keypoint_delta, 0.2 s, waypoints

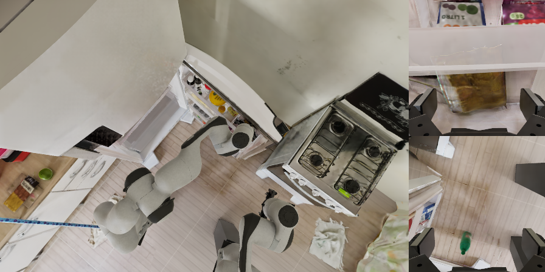R 281 1160 -110, 0 100 3, -36 3 -93, 85. L 231 1254 284, 25 89 38, -75 -7 66, 80. Camera 1475, 0 98 18, 100 0 0

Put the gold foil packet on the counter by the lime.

L504504498494494508508495511
